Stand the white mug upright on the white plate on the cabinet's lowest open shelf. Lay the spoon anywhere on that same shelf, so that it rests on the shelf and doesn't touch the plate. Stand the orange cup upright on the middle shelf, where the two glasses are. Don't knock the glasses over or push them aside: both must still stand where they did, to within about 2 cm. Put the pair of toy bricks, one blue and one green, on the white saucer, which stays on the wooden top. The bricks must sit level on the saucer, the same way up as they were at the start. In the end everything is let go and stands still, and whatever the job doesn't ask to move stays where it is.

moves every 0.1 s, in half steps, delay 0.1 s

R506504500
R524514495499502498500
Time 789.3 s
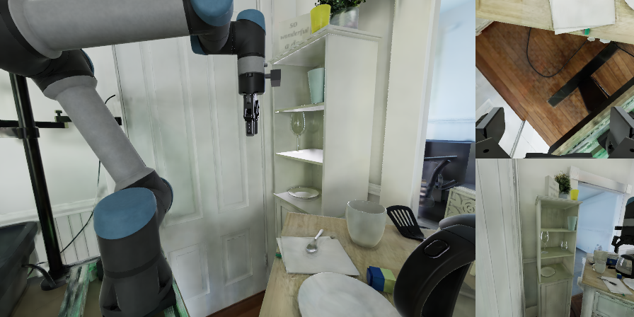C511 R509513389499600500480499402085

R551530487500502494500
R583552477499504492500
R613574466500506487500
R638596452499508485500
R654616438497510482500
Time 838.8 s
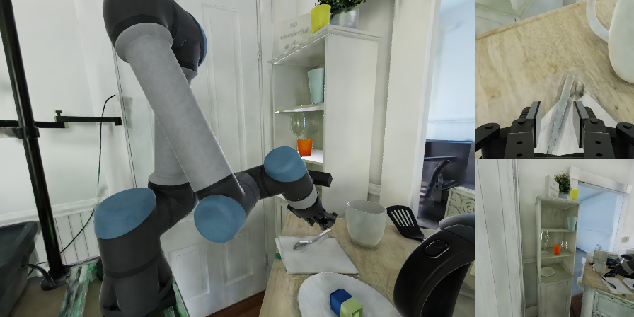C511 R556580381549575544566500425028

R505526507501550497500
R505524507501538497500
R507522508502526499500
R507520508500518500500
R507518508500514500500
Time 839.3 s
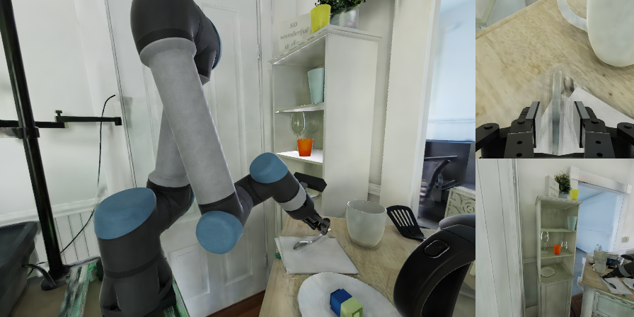C511 R557583381558574533550500413028

R507514506500510500500
R507512506500506500500
R506510504
R506510504
R506510504
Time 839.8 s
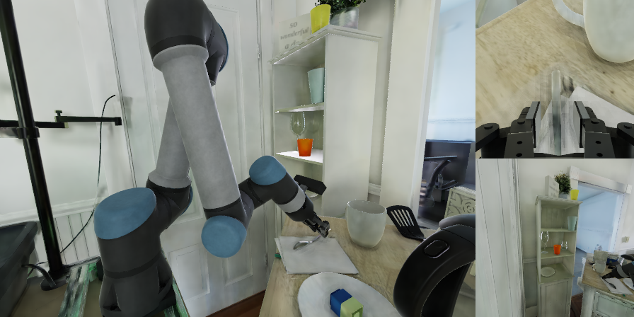C511 R558585382559574530545500411028

R507508506
R507508506
R506508504
R506506504
R506506504
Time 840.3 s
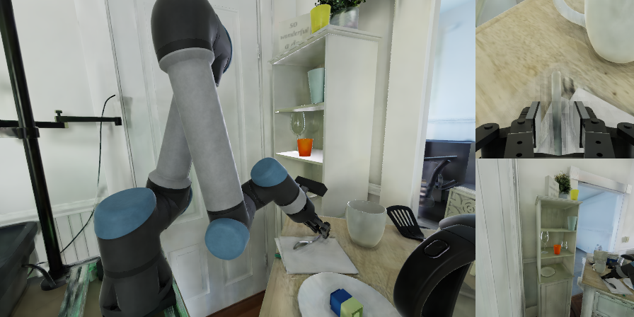C511 R559586383559574530545500411028

R506506504
R506506504
R504506505
R503506503
R503506503
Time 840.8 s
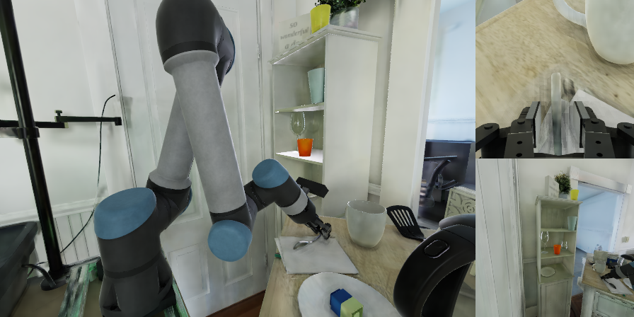C511 R560587383559574530545500411028

R503506503
R506506504
R503504503
R503504503
hold
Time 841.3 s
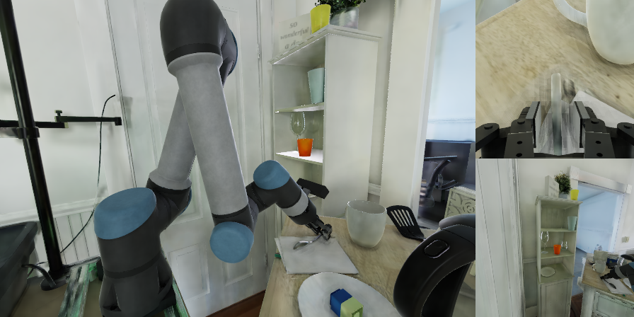C511 R560588383559574530545500411028

hold
hold
hold
hold
hold
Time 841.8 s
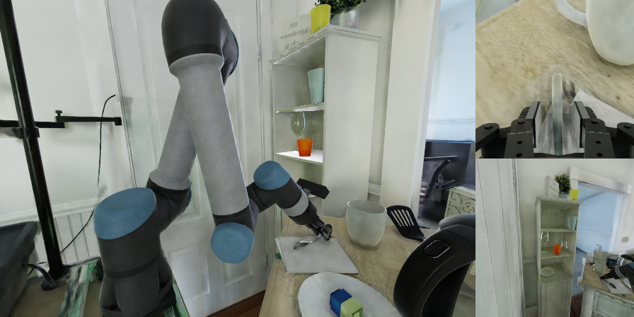C511 R561588384560574530545500411028

hold
hold
R498500501500500500472
R500500500500500500472
R500500500500500500472
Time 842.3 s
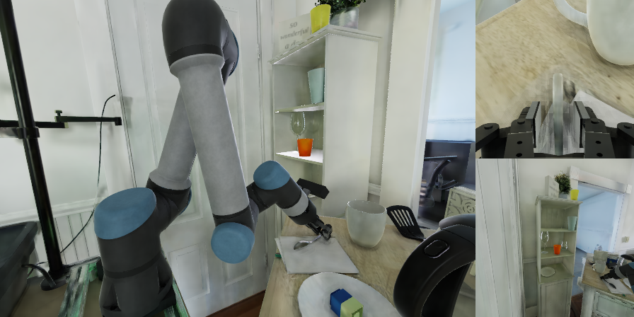C511 R561588384560574530545500411028

hold
R498500501500500500486
R498500501500500500492
R498488501500502500492
R497476503501504502492
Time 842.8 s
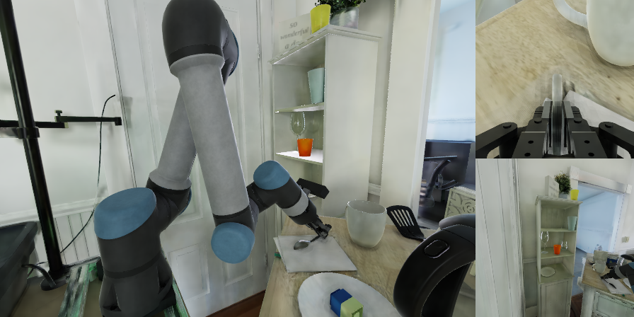C511 R561588384560574530545500411008

R498468505
R496460508501508502492
R498454511498512501492
R499452513498514501492
R499452515498516501492
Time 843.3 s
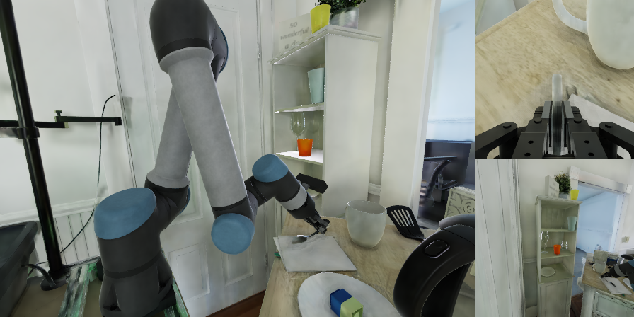C511 R560584385560575528542501409008

R500450517498518501492
R500450517498518501492
R500450517498520501492
R500450517500520500492
R500450517500520500492
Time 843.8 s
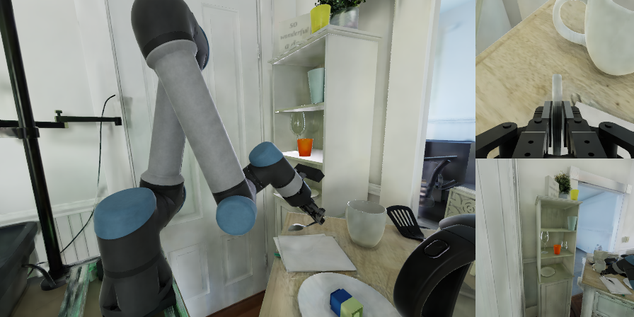C511 R559578387561576522534500406008

R499450520500520500492
R499450520498520501492
R499450520498520501492
R499460515500514500492
R502470510500510500492
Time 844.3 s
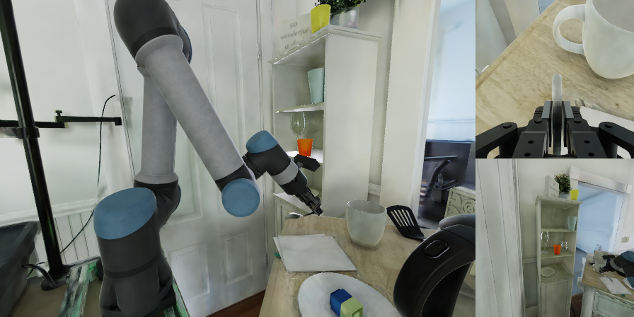C511 R559572390562577515524500403008

R502480506
R503486503
R503488501
R504490499
R504492499
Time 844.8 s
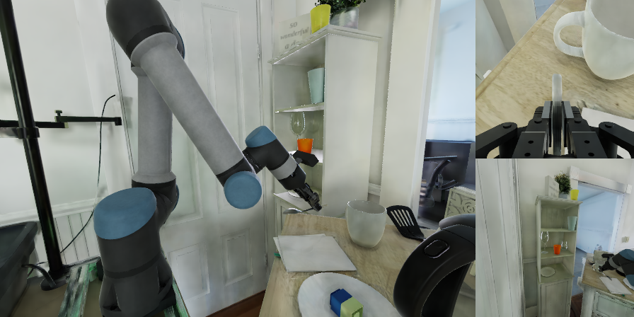C511 R558570391562577513520501402008

R502494499
hold
hold
hold
hold
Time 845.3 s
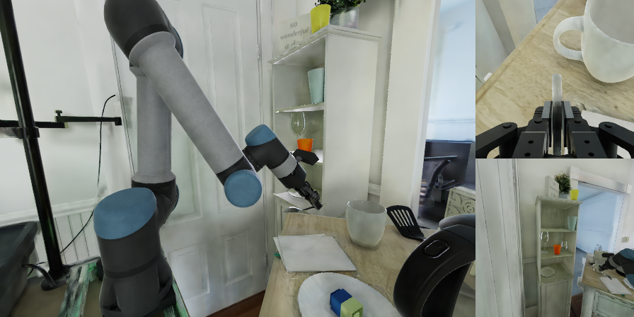C511 R559569391563577513520500402008

hold
R505504509
R520512537499502503492
R540526583500506506492
R557542645499508509492
R563562712500512511492
R554582775499514509492
R535570730498512507492
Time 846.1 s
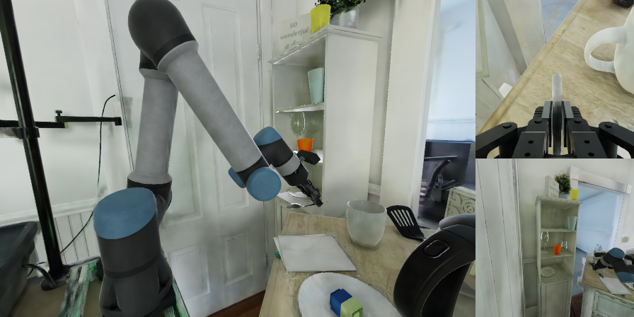C511 R565572406561579511517501401008

R511582767497514503492
R498564699498510501492
R474578738499510496492
R448588765500510494492
R451574717500508494492
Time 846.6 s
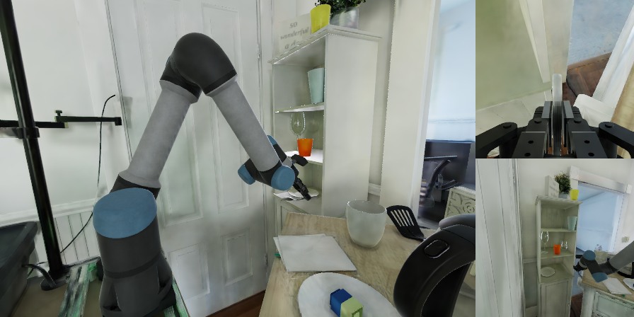C511 R568583442560580507511500401008

R430578727499508492492
R419574706501506491492
R426564671499504492492
R441548621500502494492
R462534574
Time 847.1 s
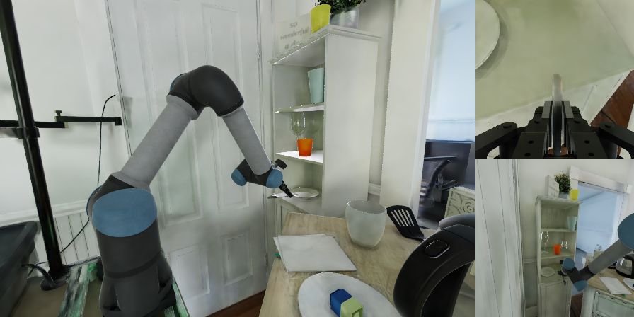C511 R559593474564577505507500400008

R476522539
R487514518
R492510507
R495510504
R496508501
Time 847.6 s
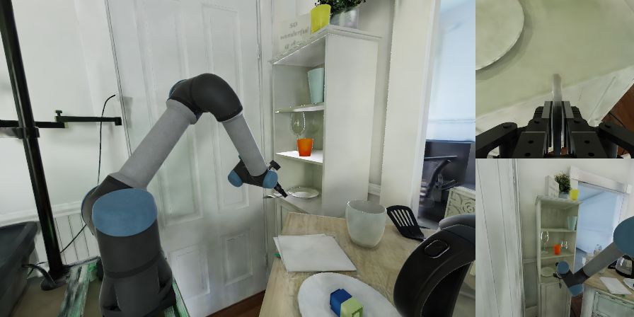C511 R556595481565576505507500400008

R498506501
hold
hold
hold
hold
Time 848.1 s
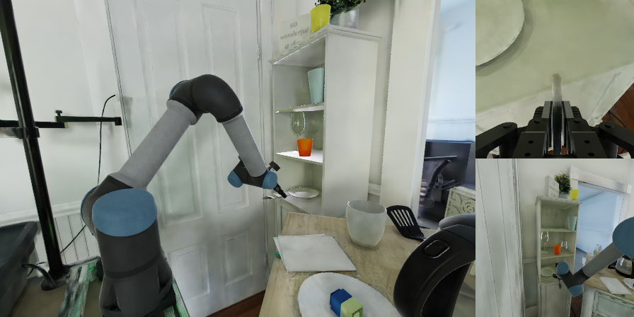C511 R555596482565576504507500400008

hold
R513500500
R525500499
R536502499
R532502501
R537504501501500497492
R539504500
R543504501
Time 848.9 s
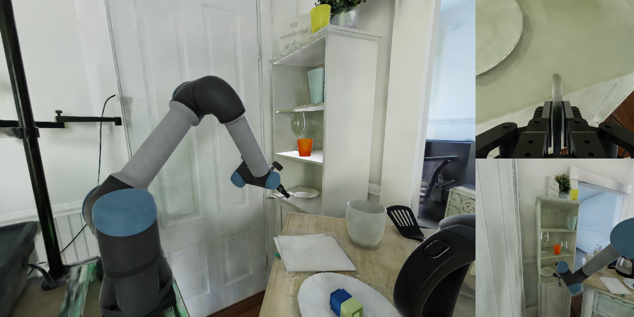C511 R559597482565576504507500400008

R536504499
R539504500501500497492
R540504500
R545504500500500496492
R537502501
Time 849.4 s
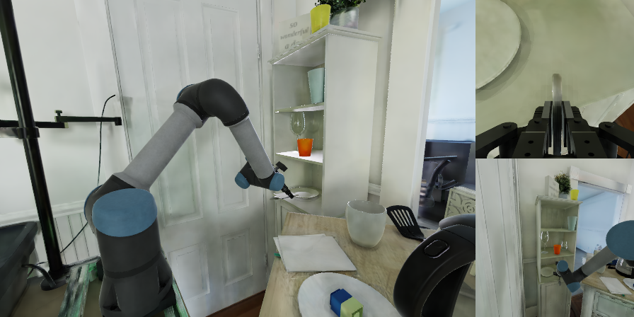C511 R565597482566575505507500400008

R539502500
R540504500
R545504500501498497492
R536504499
R539504500
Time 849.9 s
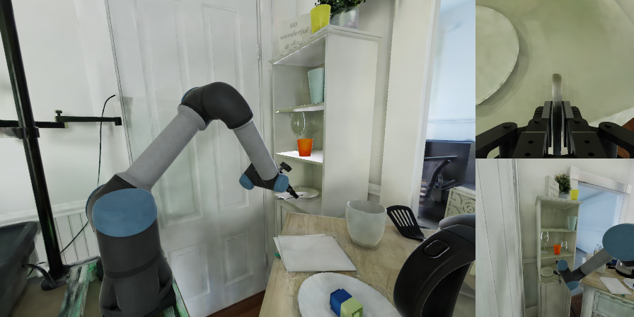C511 R571598482567574505507500400008

R540504500499498498492
R545504500499500496492
R536502499
R539502500
R540504500501500497492
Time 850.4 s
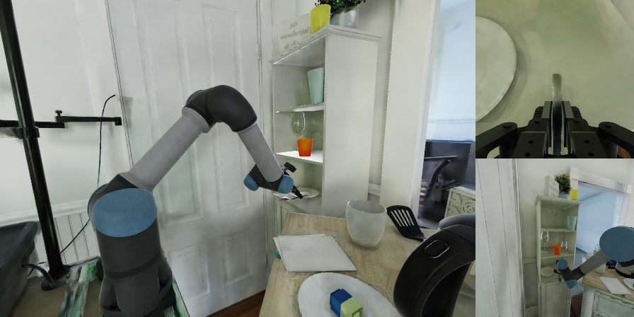C511 R576598482568573505508500400008

R545504500
R538504499
R538504499501498497492
R540504500
R545504500
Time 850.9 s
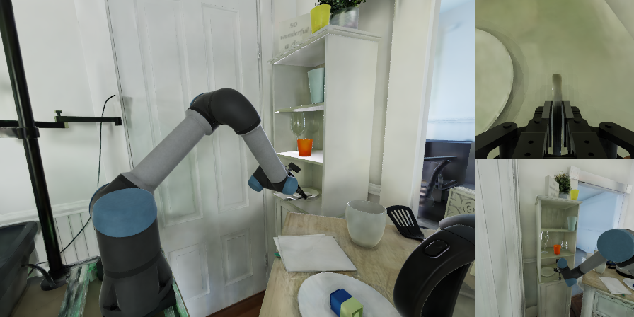C511 R582599482568573506508500400008

R536504499
R539504500500500496492
R540504500
R545504500
R538504499
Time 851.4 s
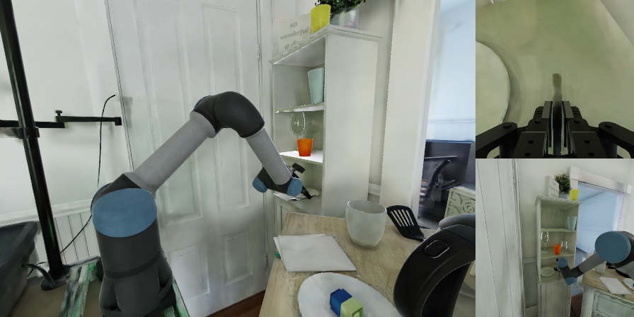C511 R588599482569572506508500400008

R538504499
R538504499499498498492
R538504499
R536504499
R534506500499500498492
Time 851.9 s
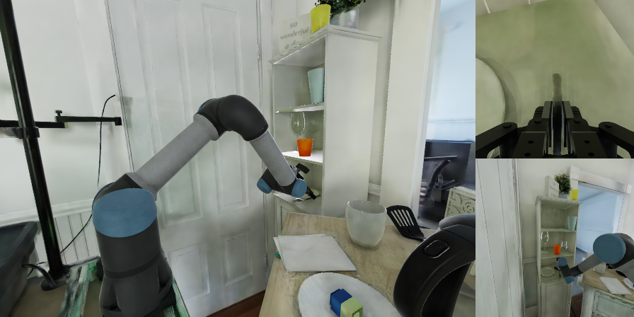C511 R593600483570571506509500400008

R532508501
R530508499
R528508500
R525508499501500497492
R523508500
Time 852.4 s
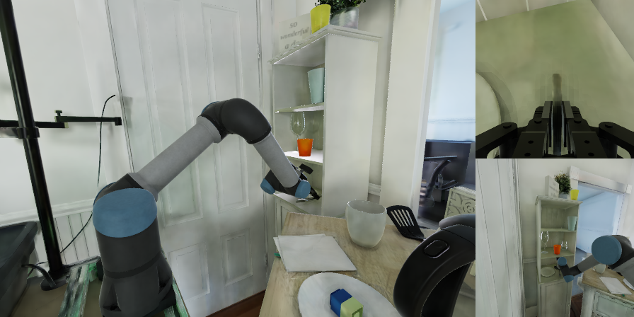C511 R598601483571570506509500400008

R519506499
R517506500
R513506501
R513508501
R511508502
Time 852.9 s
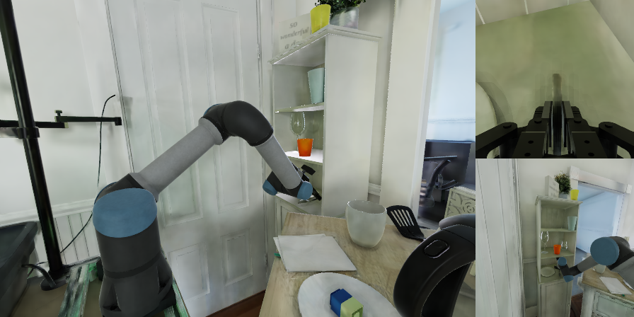C511 R600602483571570507509500400008

R511508500
R509508501
R509508501
R509508501
R507508502
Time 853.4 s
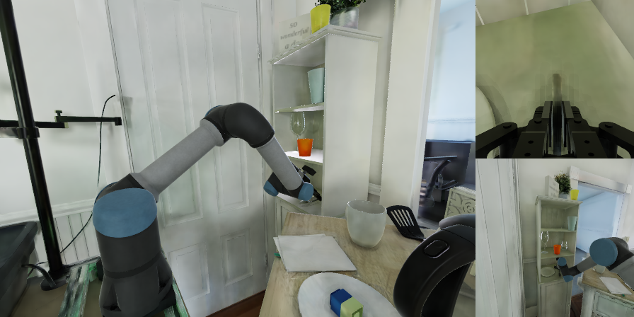C511 R602603483571570507509500400008

R506508500
R506508500
R506508500
R508506499
R508506499
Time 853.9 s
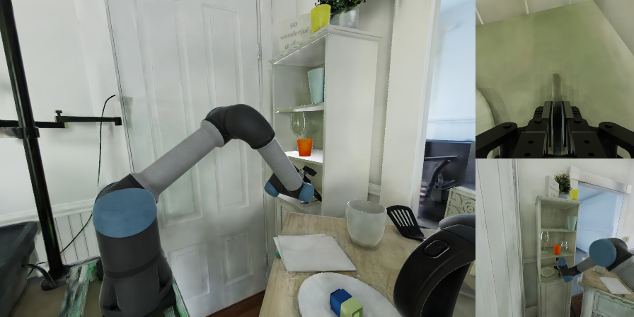C511 R603604484572570507509500400008

R508506499
R506506500
R506506500
R504504500
R504504499
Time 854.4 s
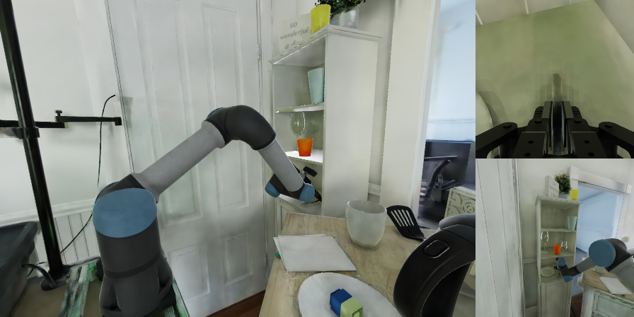C511 R603604484572570507509501400008

hold
hold
hold
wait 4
R498498501500500500518
R498498501500500500518
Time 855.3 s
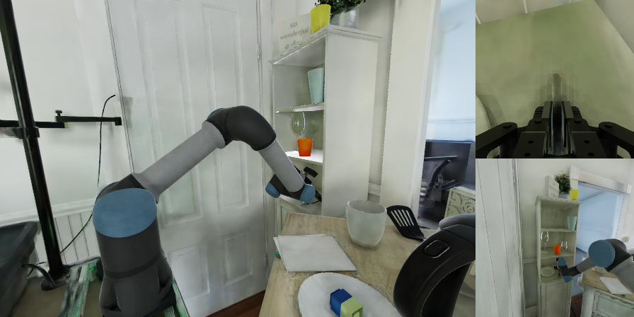C511 R604605484571570507509500400008

R498498501500500500518
R498498501500500500518
R489492500500500500509
R480484499
R471476498
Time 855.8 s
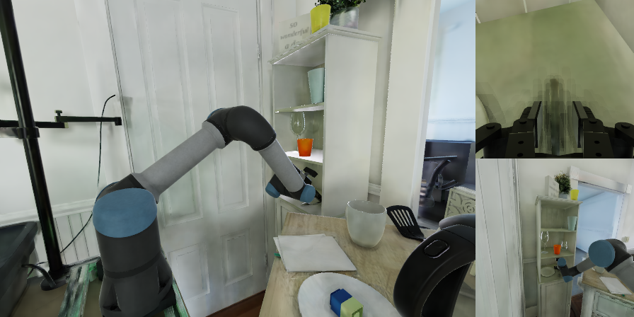C511 R603605484571570506509500400026

R474476499
R470476499
R466476500
R461474500
R468478499
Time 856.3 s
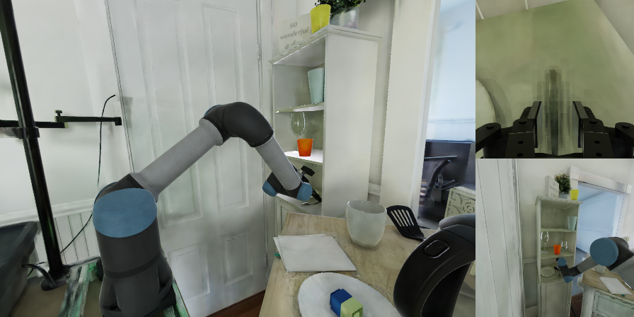C511 R599603483571570506509500400026

R465480498
R463480499
R459482498
R466484500
R463484499
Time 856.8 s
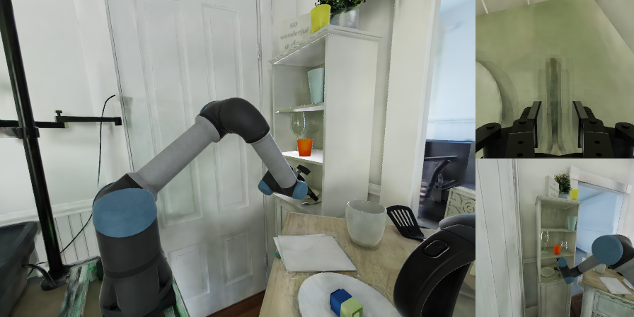C511 R594601483571570506509500400026

R461484500
R457484499
R463484499
R465484498
R465484498
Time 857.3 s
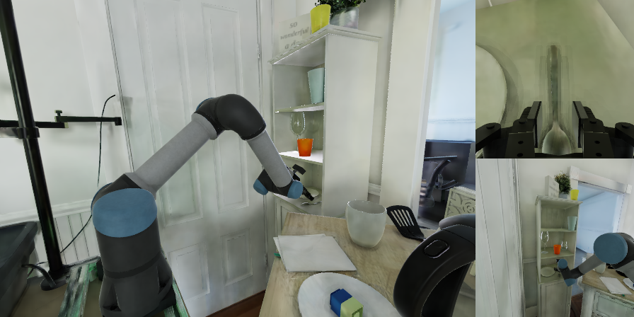C511 R588600482571570506509500400026

R468484499
R468486499501498497500
R472486500
R474486499
R477484500500496496500
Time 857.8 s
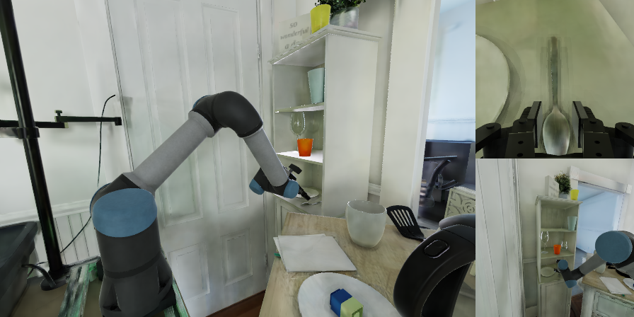C511 R584599482571570507509500400026

R477484500
R479484501500496496500
R481484501500496496500
R483484500500496496500
R483484500500496496500
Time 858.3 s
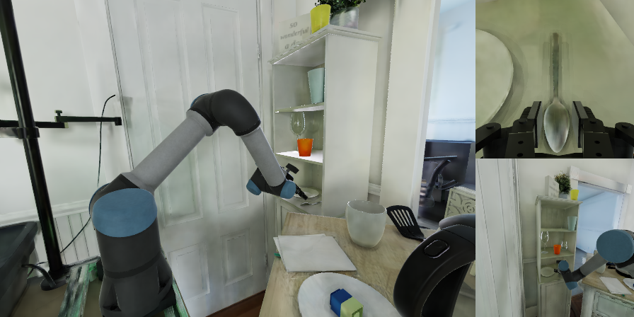C511 R580598481572569508511500401026

R485484501
R487486500
R484478502502488493500
R479470501504482488500
R482472503504482488500
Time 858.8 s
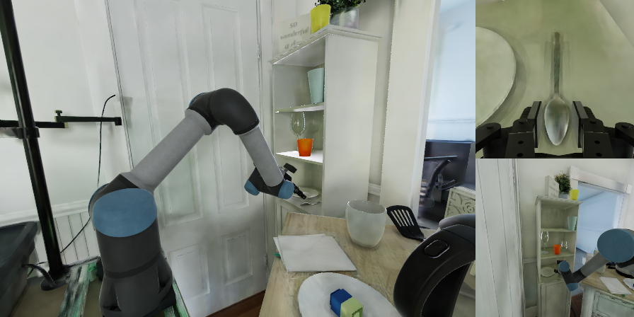C511 R578597481573568510513500401026

R485476501503486490500
R492482501502492493500
R496486500500496496500
R500488500
R500490500
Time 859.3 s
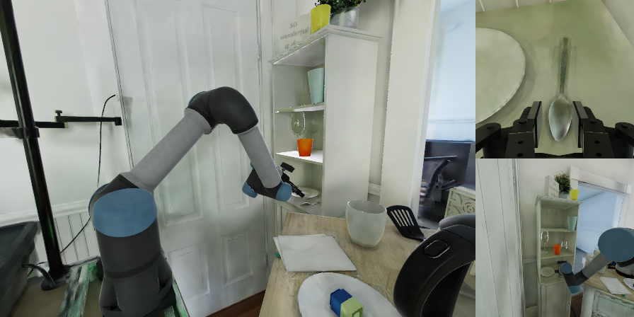C511 R576595481575564515520500402026

R500490500
R500494500
hold
hold
hold
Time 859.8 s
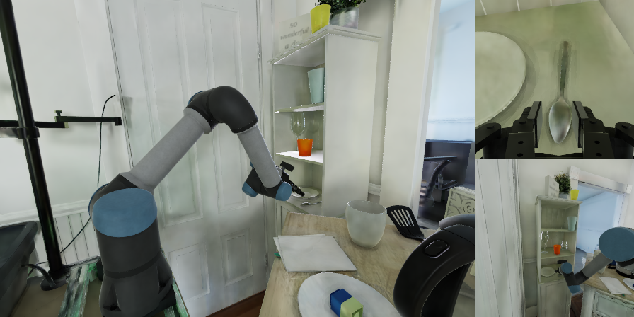C511 R576594481576564515520500402026

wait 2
R501494491501502502500
R506474464502512506500
R509444422502524512500
R508412373504540516500
R500384323503556520500
R483366280504568522500
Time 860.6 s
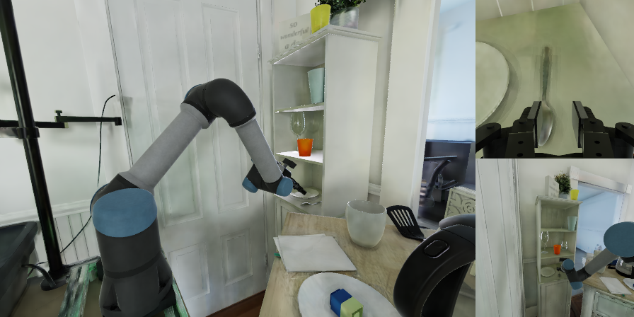C511 R577588474574566510512501401026

R483392318503556518500
R462390298503560518500
R443392286502564516500
R424392270500568517500
R435416317500554513500
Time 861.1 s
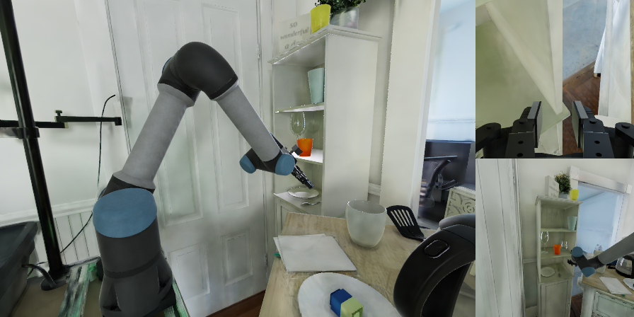C511 R573570444567574488479503402026

R428426326500552511500
R429442351499544509500
R440456380498536507500
R456470416500526504500
R472484449499516503500
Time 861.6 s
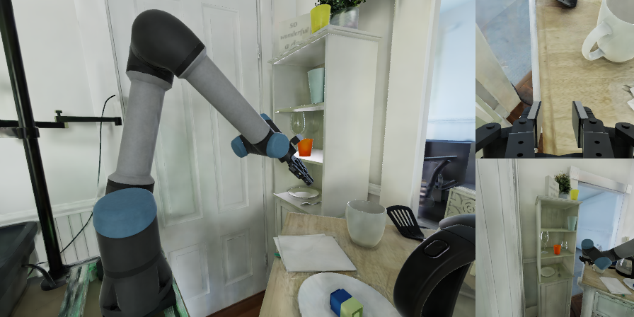C511 R563559419557577472455501411026

R485492471498508501500
R492498486
R497500493
R499502496
hold
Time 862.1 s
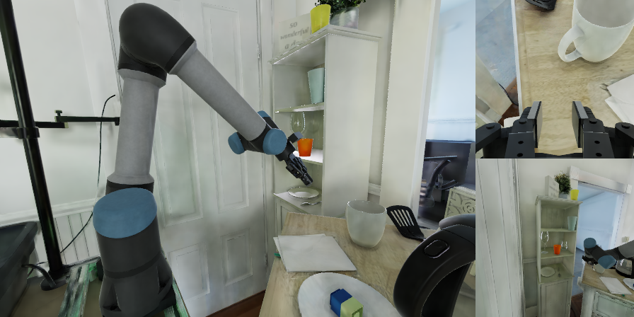C511 R560557414555577468450500413026

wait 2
R503502497503502501500
R512502491505510502500
R523506481508522505500
R536506470511538507500
R548508456514552510500
R557508442517566511500
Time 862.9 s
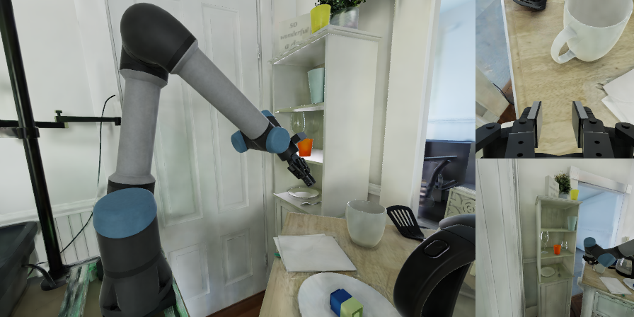C511 R562557411551579466443501418026

R561506430517576511500
R561502419517586511500
R559498412515590511500
R553494407512592510500
R544490407508592510500
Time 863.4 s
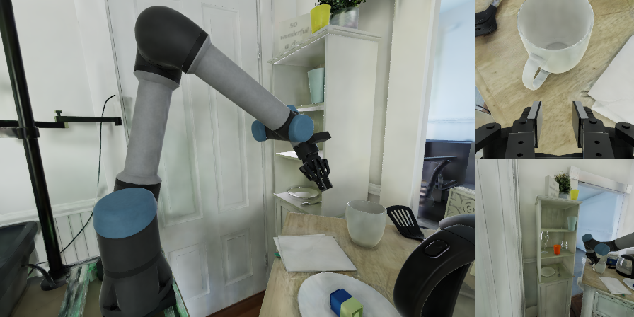C511 R571558400531585456415503447026

R535488412505586507500
R527486419502578506500
R520486433501564504500
R513488450500548504500
R510492469501530502500
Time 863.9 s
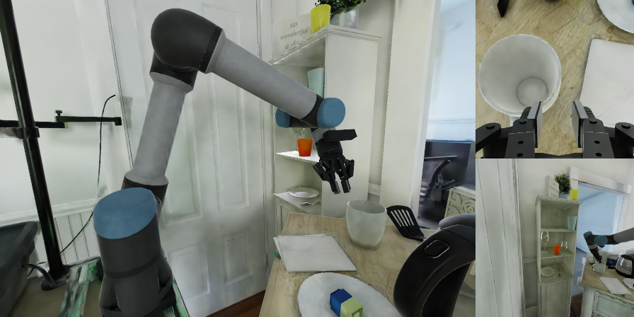C511 R576556387507587450401501487026

R506496483501518502500
R505500492500508500500
R506502498
R504502500
R504502500
